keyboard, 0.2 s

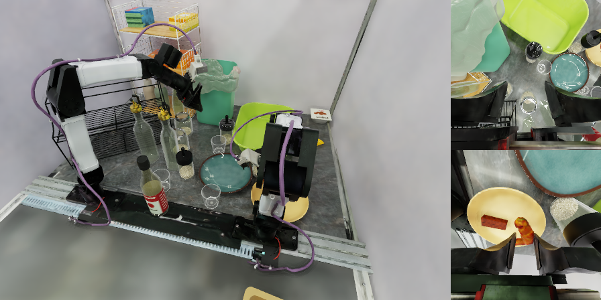R 177 613 507, -16 99 1, -4 -1 100, 41. L -111 469 787, 72 63 29, 38 -2 -92, 84. Camera 682, 0 68 73, 100 0 0

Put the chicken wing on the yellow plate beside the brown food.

R> d1 f17 x6 L> d20 f36 k1 e3 j4
